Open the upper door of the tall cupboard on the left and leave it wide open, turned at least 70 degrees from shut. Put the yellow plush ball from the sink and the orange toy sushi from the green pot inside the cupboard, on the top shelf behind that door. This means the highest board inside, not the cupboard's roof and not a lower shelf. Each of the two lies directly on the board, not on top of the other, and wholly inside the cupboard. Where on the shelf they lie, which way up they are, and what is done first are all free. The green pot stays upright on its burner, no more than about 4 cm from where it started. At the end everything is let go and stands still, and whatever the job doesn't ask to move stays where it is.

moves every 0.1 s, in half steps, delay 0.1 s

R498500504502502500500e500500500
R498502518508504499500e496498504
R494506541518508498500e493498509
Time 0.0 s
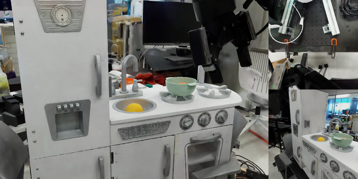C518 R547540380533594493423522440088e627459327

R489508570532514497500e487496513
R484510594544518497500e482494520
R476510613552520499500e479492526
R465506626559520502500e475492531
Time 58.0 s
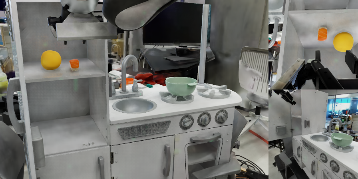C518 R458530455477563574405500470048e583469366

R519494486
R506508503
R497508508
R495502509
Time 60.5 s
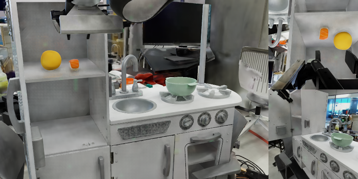C518 R461528451477564574405500470048e587466363

hold
hold
hold
hold
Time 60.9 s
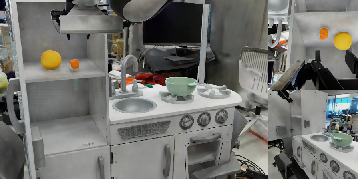C518 R461528451477564574405500470048e587466363

done
